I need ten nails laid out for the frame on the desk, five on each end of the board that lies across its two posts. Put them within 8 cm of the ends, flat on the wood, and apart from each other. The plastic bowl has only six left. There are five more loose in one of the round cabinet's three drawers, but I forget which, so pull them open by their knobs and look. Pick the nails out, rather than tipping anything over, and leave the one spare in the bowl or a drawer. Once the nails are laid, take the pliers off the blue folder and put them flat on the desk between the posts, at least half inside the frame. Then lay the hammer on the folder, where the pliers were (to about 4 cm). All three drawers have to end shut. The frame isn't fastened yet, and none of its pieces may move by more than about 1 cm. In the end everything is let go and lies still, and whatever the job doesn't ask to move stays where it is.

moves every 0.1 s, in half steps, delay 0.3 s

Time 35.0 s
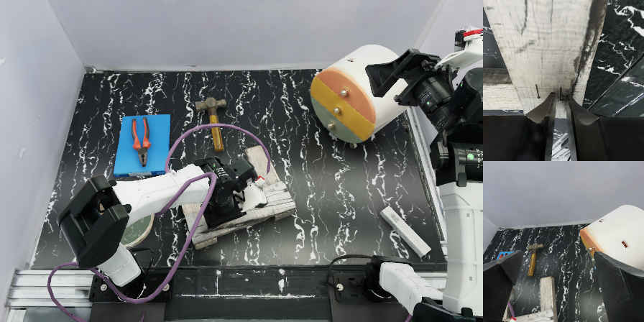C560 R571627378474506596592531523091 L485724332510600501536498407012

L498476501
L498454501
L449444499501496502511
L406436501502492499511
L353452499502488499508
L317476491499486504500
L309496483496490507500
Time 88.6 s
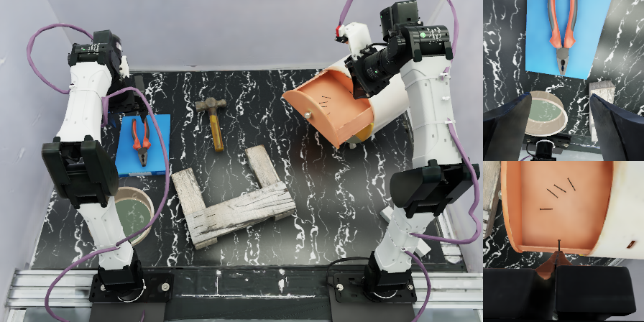C560 R567664393468585542571492570000 L425694396495596526598499522072

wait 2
R486494488498498499500
R472486475498496499500
R434494443495480497500
R403510408489466493500
R383546385486444490500
R385572383486430488500
R394602394487424485500
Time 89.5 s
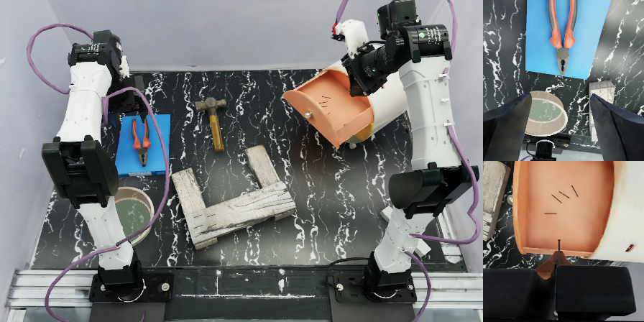C560 R562662391466584542568491573000 L425694396495596526598499522072

R395616411488420487500
R393626418488418487500
R394626421488418489500
R401630422489420491500
R405636420487422491500
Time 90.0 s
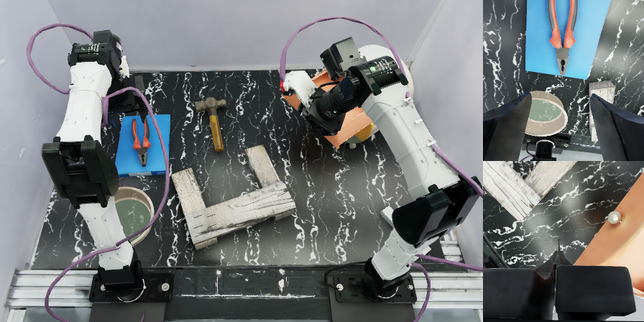C560 R541676369459590516529496596000 L425694396495596526598499522072

R416640430487430491500
R427642439487436491500
R454632460490452495500
R476618476493462498500
R498602492496476501500
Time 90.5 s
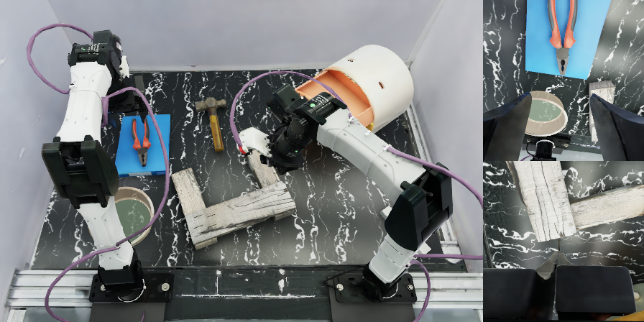C560 R523698355462592491482502598000 L425694396495596526598499522072

R508590500499482504500
R513578500499488502500
R517568501499490502500
R511548496496492501500
R509538489493494498500
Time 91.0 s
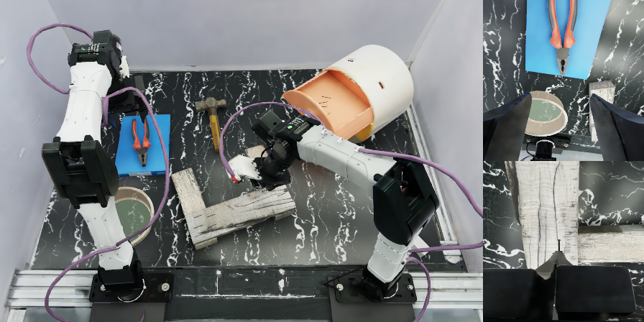C560 R519715353463592485464501593000 L425694396495596526598499522072

R509532483493494496500
R510530478489496493500
R513532475489496493500
R515532474487496491500
R514530477487498491500
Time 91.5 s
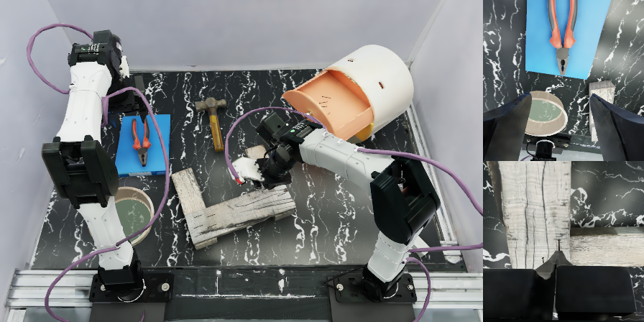C560 R519718355460591487462496592000 L425694396495596526598499522072

R509522483489498493500
R509512487494500495500
R507504489
R505498494
R501494498
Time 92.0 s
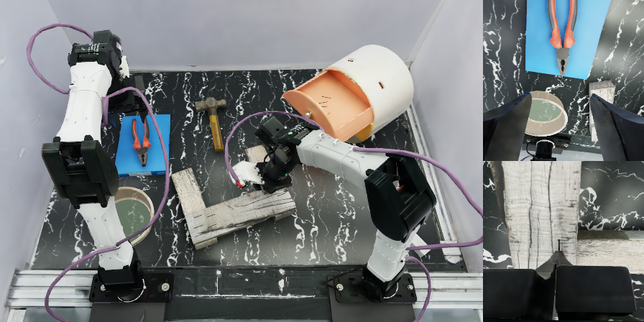C560 R520722354462591483461500592000 L425694396495596526598499522072

R501494498
R501494498
R501494498
R502494499
R502494499
R500496500
R500496500
R499496502
R497496503
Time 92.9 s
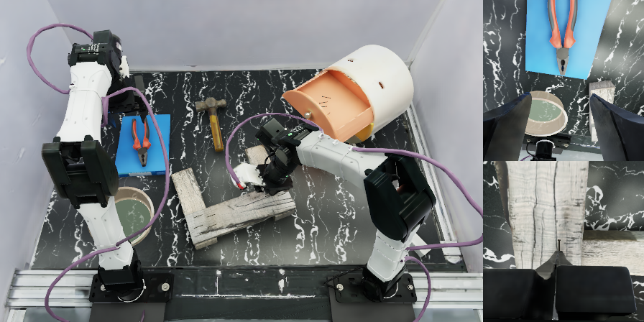C560 R521723353463591482461502592000 L425694396495596526598499522072

R497496503
R497496505
R497498505
R497498503
R497498503
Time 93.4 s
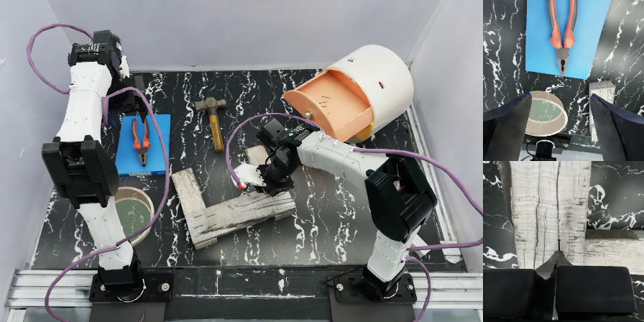C560 R521722352463591482461502592000 L425694396495596526598499522072

R497498503500500500514
R497498503500500500511
R497498503500500500509
R497498503
R497498503
R497498503
R501482496500502500500
R506464486500504500500
R518434471499512496500
R526404463499520496500
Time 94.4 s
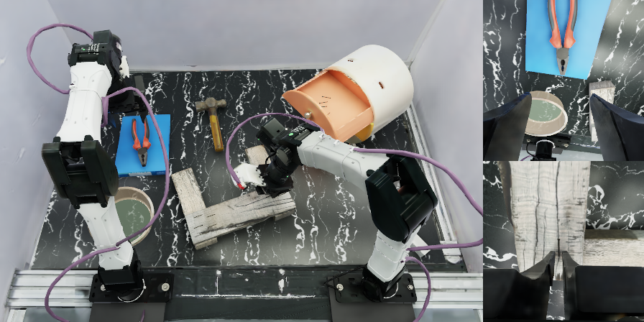C560 R521722352463591482461502592011 L425694396495596526598499522072

R540382481498542494500
R554376504496562489500
R568388531493582485512
R578402549490598480512
R583420554488604483509
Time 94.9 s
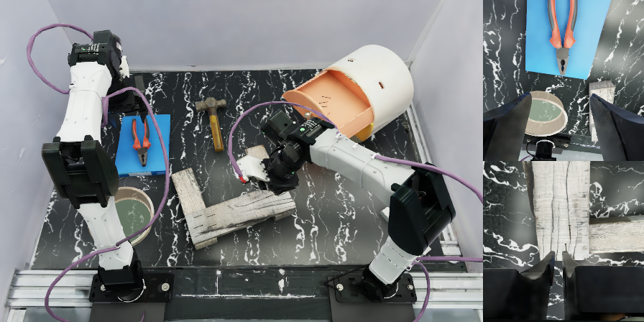C560 R523706349460591487471501596011 L425694396495596526598499522072

R581428553489606485500
R577446552488608489500
R573456553489610493500
R570468558491612497500
R567476561491612499500
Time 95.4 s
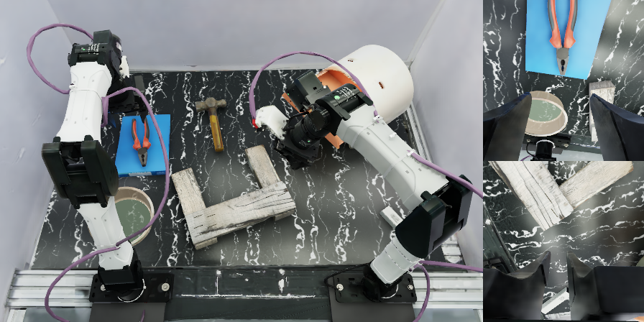C560 R533683359462592510532503595023 L425694396495596526598499522072

R564482564494612502500
R562484567497612503500
R560486567499614504500
R561486571502614506500
R562488573502614506500
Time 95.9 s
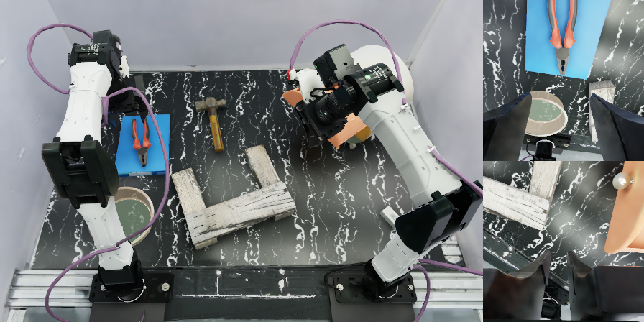C560 R542674368470591528579507561023 L425694396495596526598499522072

R566490572502614506500
R566490572502616506500
R570492571504616505500
R569504575501616504500
R572514578496616501500
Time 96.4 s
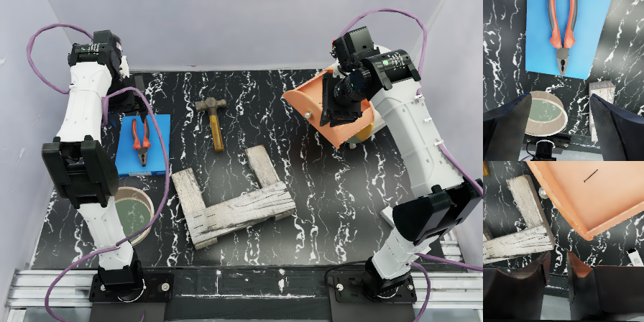C560 R550669379487590543599514502023 L425694396495596526598499522072

R555550577486588494500
R540582569478560488500
R524604551469528482500
R516602539469510482500
R514582531480502483500
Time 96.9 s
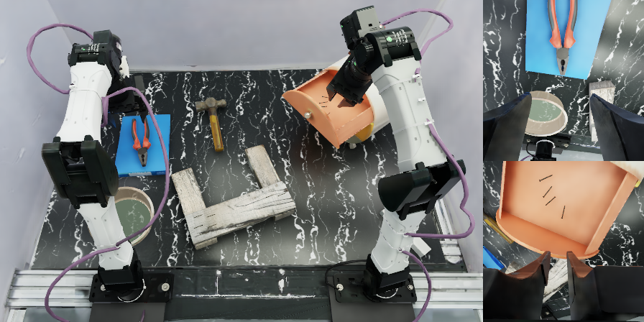C560 R557667394508590543582519446023 L425694396495596526598499522072

R515566521489500485500
R517550514494500487500
R517546516498502488500
R516528518503502489500
R516516518505502490500
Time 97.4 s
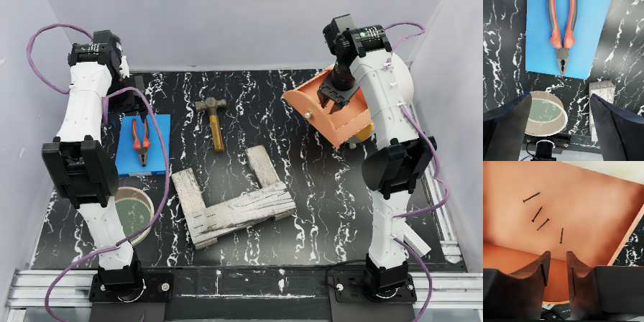C560 R557683399513595528579507439023 L425694396495596526598499522072

R517504516507500489500
R519504513505500490500
R518504511505500490500
R519504509505502488500
R517504507503502491500
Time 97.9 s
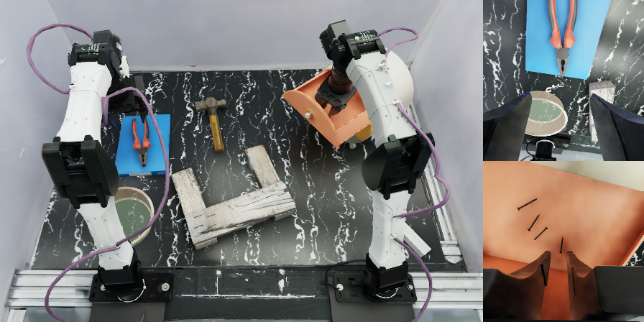C560 R557687400514596526579506439023 L425694396495596526598499522072

R514498504504500493500
R509496503
R506496500
R504494499
R499494498
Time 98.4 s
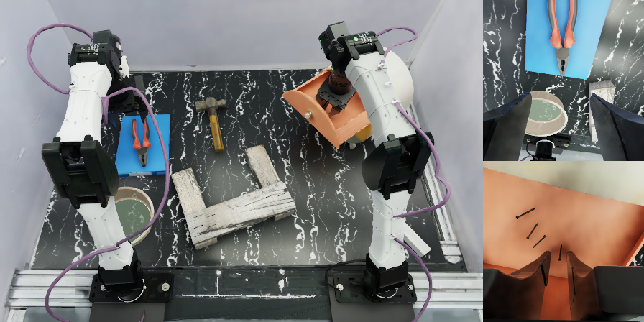C560 R558688401517595527578503438023 L425694396495596526598499522072

hold
hold
hold
hold
R498510499
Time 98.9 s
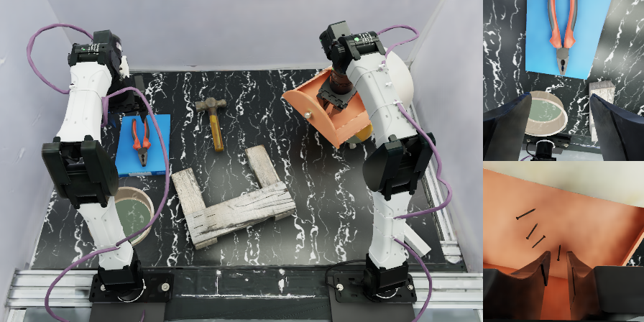C560 R559688401518594529579504439023 L425694396495596526598499522072

R495520497
R493524496
R492522500
R490518503
R490518503
R490518503
R490518503
R490518503496500501477
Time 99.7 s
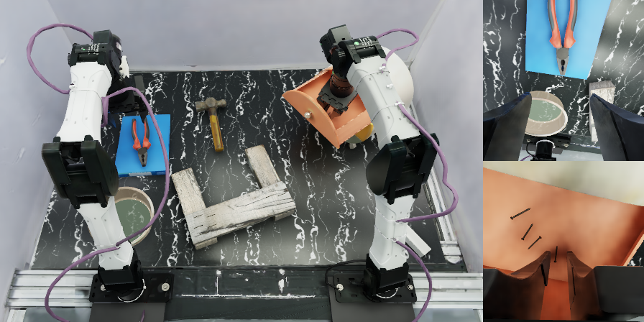C560 R559689400518594529579504439023 L425694396495596526598499522072

R490518503496500501477
R490518503496500501486
R490516503
R490516503
R492516502
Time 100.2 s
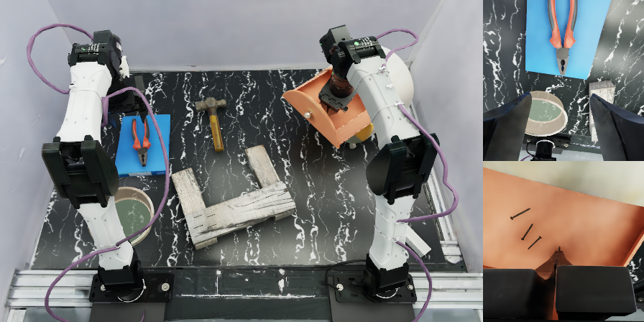C560 R559689400518594530579504439000 L425694396495596526598499522072

R496500501
R499484498
R505458494499504502500
R512432486501504504500
R530408474512512505500
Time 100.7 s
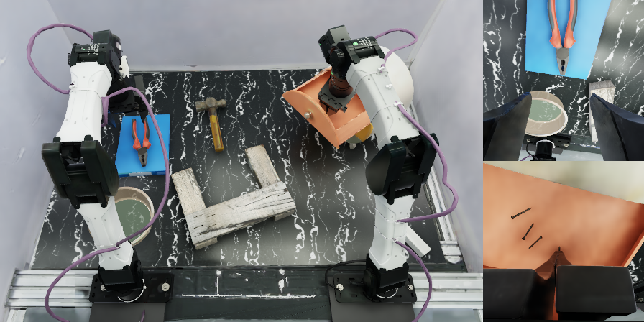C560 R559689401519594530579504439000 L425694396495596526598499522072

R545394463521520506500
R550402459523524506500
R557394460529526506500
R549402468528522504500
R542422474524518503500
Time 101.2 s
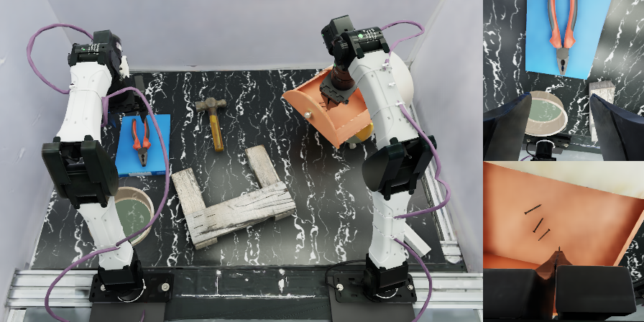C560 R559682401518593532576508436000 L425694396495596526598499522072

R534446488517512501500
R529464493512510498500
R525468494510508497500
R523466493510506497500
R523468493510506497500
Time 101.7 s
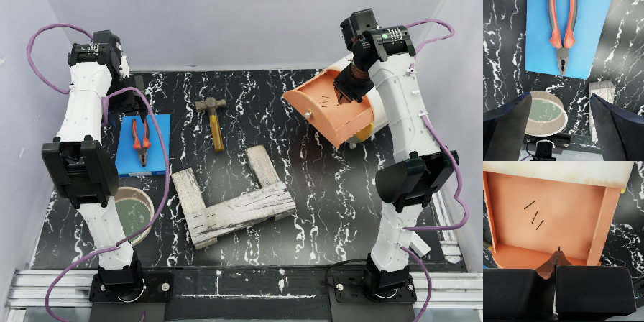C560 R563672397517590540570517431000 L425694396495596526598499522072

R525468492510504497500
R523468493510504497500
R519470492508502498500
R509480495506500498500
R501492498
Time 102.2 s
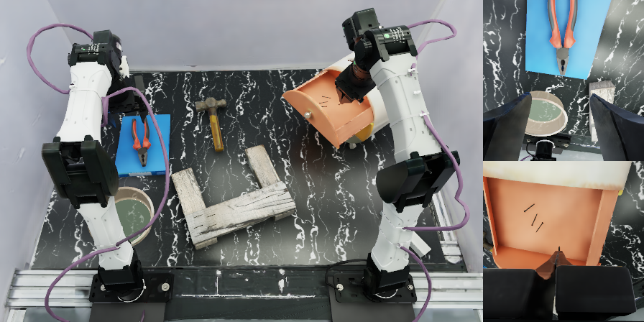C560 R565671397518590540569518429000 L425694396495596526598499522072

hold
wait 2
R490492486502492499500
R480482470504488499500
R462484445503462495500
R444488427500440494500
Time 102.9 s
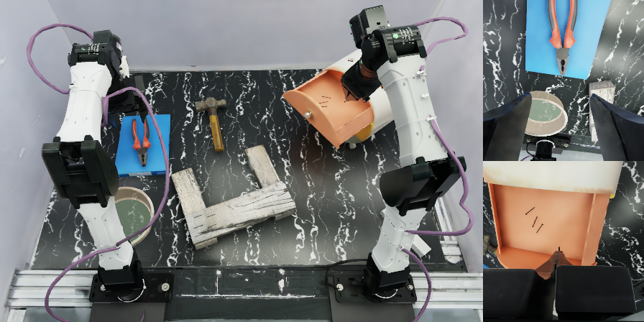C560 R567667396519588543568520429000 L425694396495596526598499522072

R432508429495416489500
R426526443488404489500
R424548456481396487500
R423560461477392486500
R422562457477390486500
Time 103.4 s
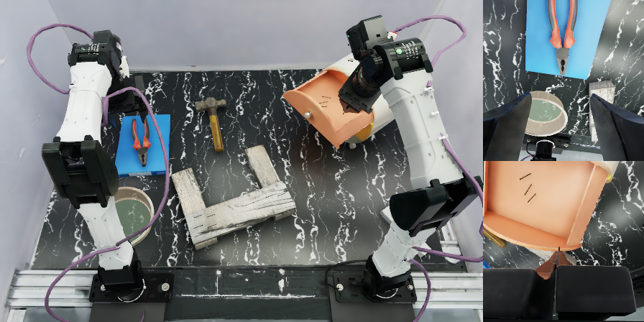C560 R561664384512587548585516449000 L425694396495596526598499522072

R423558453480388489500
R423560448483388491500
R425558446483388493500
R424560444486386496500
R425562446489386499500
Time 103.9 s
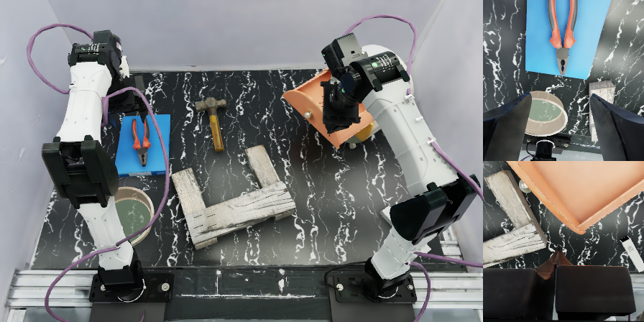C560 R550674374496593537600501507000 L425694396495596526598499522072

R427568445490386503500
R425568446493386504500
R423570446496386507500
R422574444497386511500
R422576444496388514500
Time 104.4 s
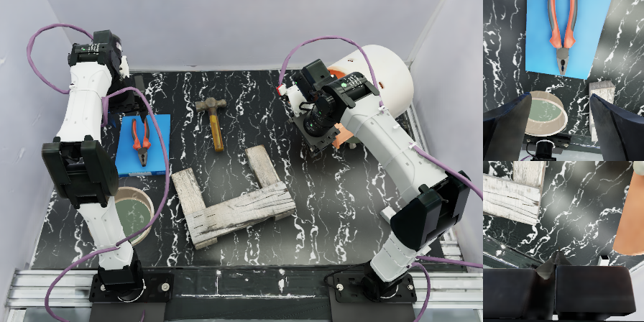C560 R541685363484597521575498566000 L425694396495596526598499522072

R422576444496388516500
R423580446497388518500
R424588442495388518500
R435590451495404516500
R444592461492420515500
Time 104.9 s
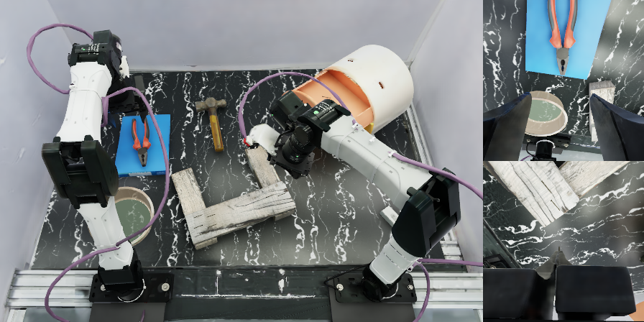C560 R532699353476597504519500598000 L425694396495596526598499522072

R458592473491444513500
R470592478488462510500
R477580478488474510500
R479566479488480510500
R479548479486486509500
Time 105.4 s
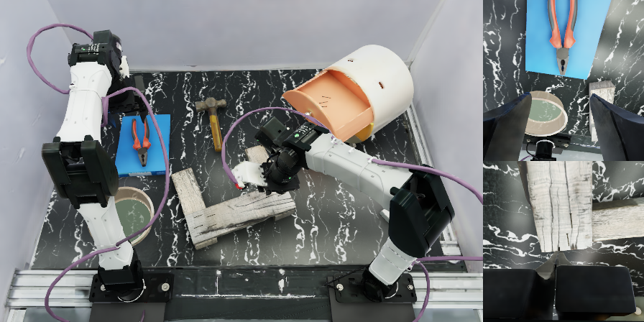C560 R525712349473596493470498595000 L425694396495596526598499522072

R482538476485490507500
R485530473485494505500
R489528472483494505500
R491528469482496503500
R493528469482496503500
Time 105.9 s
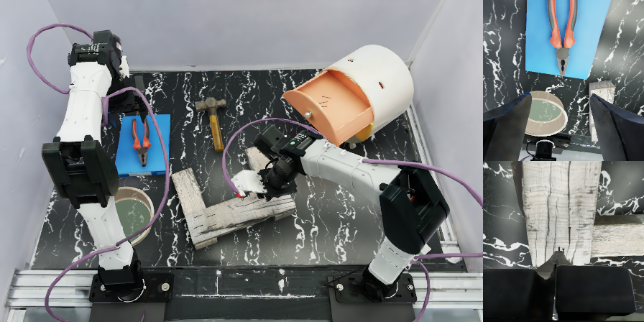C560 R524718350471596493463496593000 L425694396495596526598499522072

R493526471484496501500
R494518479488496502500
R494506487492498502500
R498500492
hold
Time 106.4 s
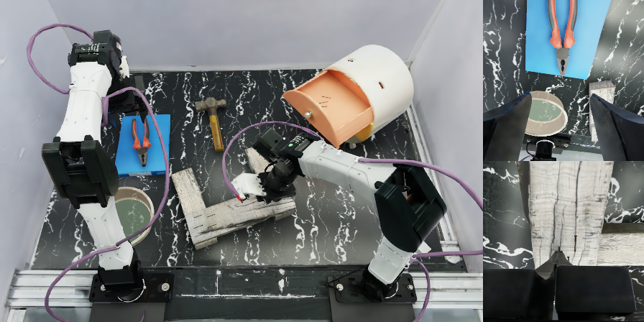C560 R523722347471595486461501592000 L425694396495596526598499522072

hold
hold
hold
hold
hold
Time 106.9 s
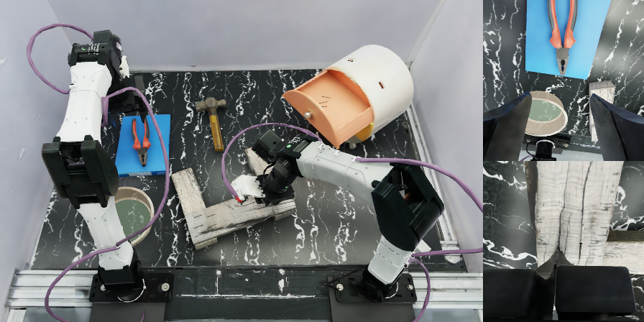C560 R523722346470594484460503592000 L425694396495596526598499522072

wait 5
R501498502502500499514
R501498502502500499511
R501498502502500499509
hold
hold
hold
R502480493
R501462483
R504426472501504502500
R503396463501508504500
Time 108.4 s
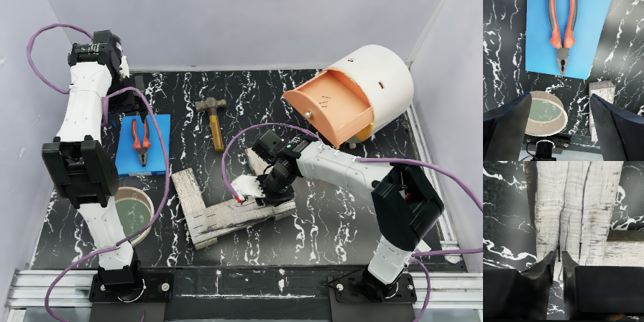C560 R523722346470594484460503592011 L425694396495596526598499522072

R516364485504518511504
R529346506505528517500
R549342531504538520500
R563344548501544523500
R572360564499542525500
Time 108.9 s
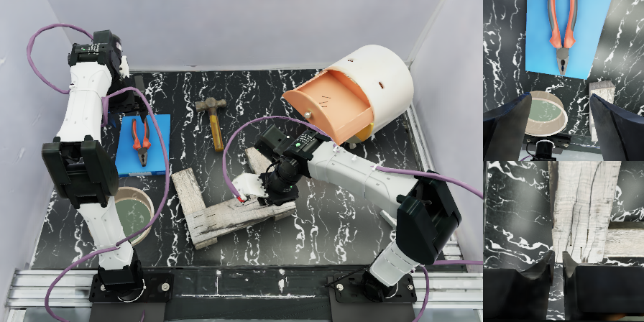C560 R523708342467593488462499593013 L425694396495596526598499522072

R574374571497540526500
R581398586499532523500
R580414597500526521500
R579444614499518517500
R579466622498512515500
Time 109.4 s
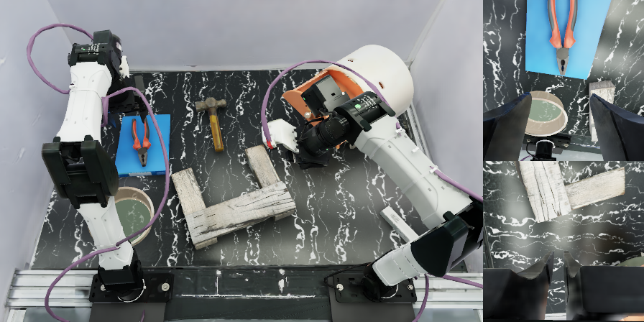C560 R537679355453588507492487599014 L425694396495596526598499522072

R576480625500508513500
R573482624502508512500
R545512607495504510500
R521542590488500508500
R494574562476496505500
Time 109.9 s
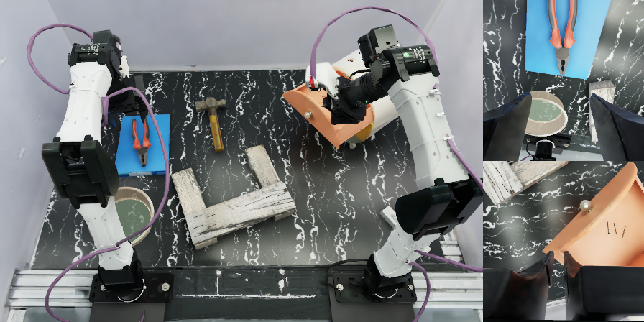C560 R555668380449584520512483598014 L425694396495596526598499522072

R479586548474496504500
R474572539480496504500
R472556532487496504500
R471536530494498506500
R476526530
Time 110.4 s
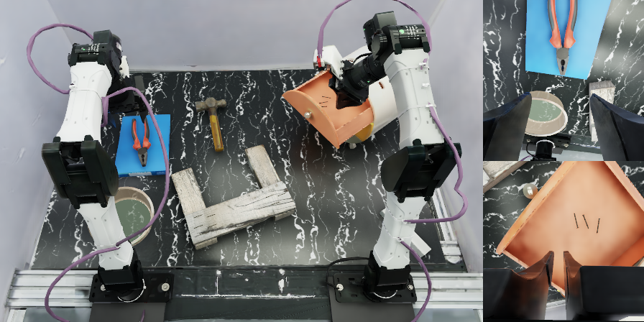C560 R560678396450585514515492599014 L425694396495596526598499522072

R480524531
R481522533
R483516528
R486510523
R487506521504500505500
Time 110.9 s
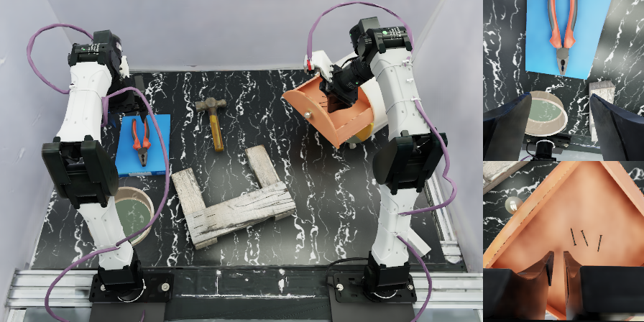C560 R557685399450586509513498599014 L425694396495596526598499522072

R489504518
R488504516
R490504516
R491504513
R492504509
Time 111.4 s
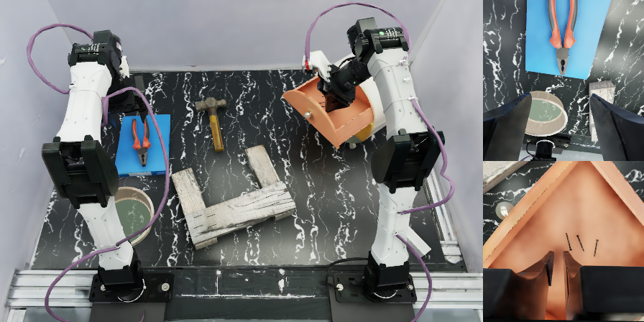C560 R557686401449586509513497599014 L425694396495596526598499522072

R495502504
R496498499
hold
hold
hold
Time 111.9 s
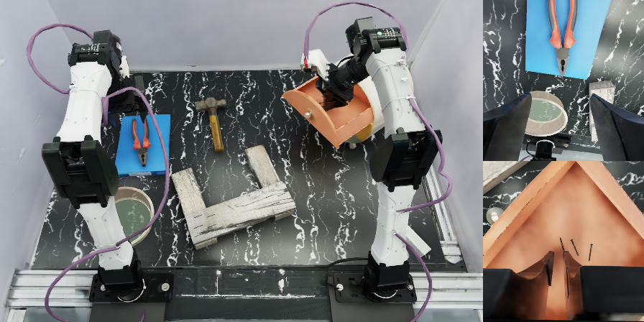C560 R556687403448585510514496599014 L425694396495596526598499522072

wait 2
R503500495
R504500493
R504500493
R504498493
R503490495
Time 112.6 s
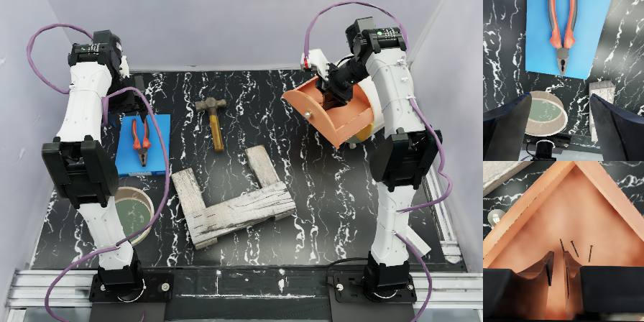C560 R555687403448585510513497599014 L425694396495596526598499522072

R503490495
R503490495
R503490495
R503488495
R503490495
R503492497
